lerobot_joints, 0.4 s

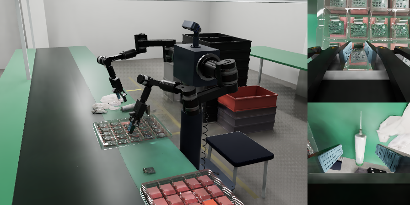R joints -5 51 -63 89 105 4, 406 -408 104, -32 -12 -94, 33 -94 0, 78. L joints 14 91 -70 127 -79 104, 466 22 43, 42 0 -91, 1 -100 0, 33. Camera 914 1670 859, -33 -88 -34, -94 35 0
{"right_j1.pos": -4.8, "right_j2.pos": 50.8, "right_j3.pos": -63.1, "right_j4.pos": 89.3, "right_j5.pos": 105.4, "right_j6.pos": 4.5, "right_grip.pos": 92, "left_j1.pos": 13.5, "left_j2.pos": 91.4, "left_j3.pos": -69.7, "left_j4.pos": 126.7, "left_j5.pos": -78.8, "left_j6.pos": 104.4, "left_grip.pos": 39}

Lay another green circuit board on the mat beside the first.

{"right_j1.pos": -4.9, "right_j2.pos": 50.4, "right_j3.pos": -63.1, "right_j4.pos": 89.3, "right_j5.pos": 105.3, "right_j6.pos": 4.9, "right_grip.pos": 95, "left_j1.pos": 14.4, "left_j2.pos": 91.4, "left_j3.pos": -69.5, "left_j4.pos": 127.5, "left_j5.pos": -78.4, "left_j6.pos": 104.2, "left_grip.pos": 42}
